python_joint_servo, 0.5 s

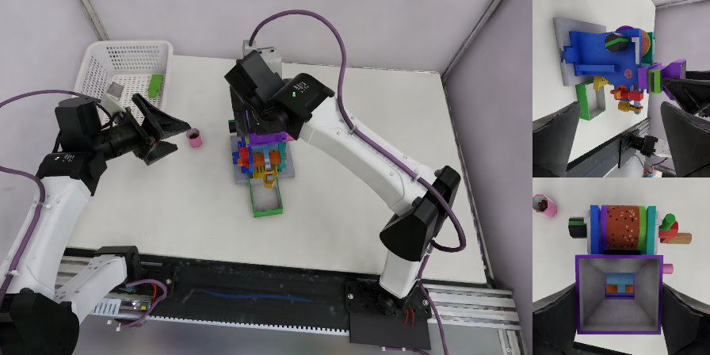R joints 53 107 113 -60 26 30, 316 17 248, 67 15 -73, 23 -97 1, 74. L joints 6 54 44 -22 40 -47, 276 204 233, 72 -58 -39, 6 -50 87, 84. Camera -122 -14 829, 46 2 -89, 7 -100 1
right.servo_j([0.929, 1.862, 1.964, -1.051, 0.456, 0.527])
right.gripper.move(0.074)
left.servo_j([0.100, 0.951, 0.770, -0.392, 0.696, -0.825])
left.gripper.move(0.084)

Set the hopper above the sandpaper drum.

right.servo_j([0.928, 1.848, 1.946, -1.034, 0.462, 0.530])
right.gripper.move(0.033)
left.gripper.move(0.085)
